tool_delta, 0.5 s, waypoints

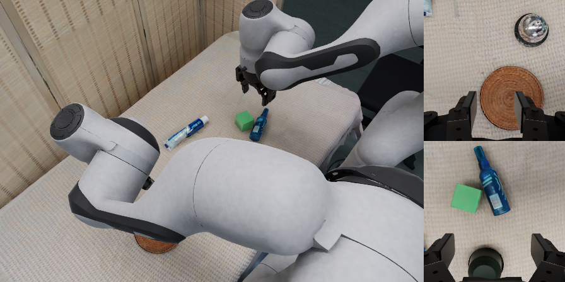R 141 744 683, 11 99 10, 72 -1 -70, 70. L -171 725 384, 20 96 20, 69 1 -72, 36. Camera 986, 0 83 56, 100 -1 0

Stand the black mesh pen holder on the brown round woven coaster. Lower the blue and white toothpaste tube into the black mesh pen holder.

R349367592497532508501 L452309585486552522499
